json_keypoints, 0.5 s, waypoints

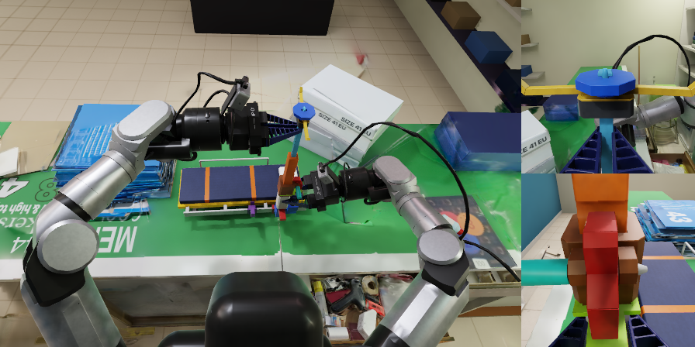R 448 -115 194, -3 98 -20, 100 4 3, 32. L 439 -113 474, 4 -100 4, -100 -4 -3, 11. Camera -5 -1 922, 59 -6 -81, -4 -100 4
{"right": {"points": [451.7, -232.9, 217.7, 421.8, -116.4, 192.9, 473.7, -114.4, 194.2]}, "left": {"points": [434.8, 7.0, 469.2, 424.0, -113.5, 473.5, 454.8, -112.3, 474.3]}}

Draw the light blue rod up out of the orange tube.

{"right": {"points": [451.6, -232.9, 217.8, 437.8, -115.8, 193.3, 457.7, -115.0, 193.8]}, "left": {"points": [434.8, 6.8, 495.8, 429.9, -113.4, 499.7, 449.8, -112.6, 500.3]}}
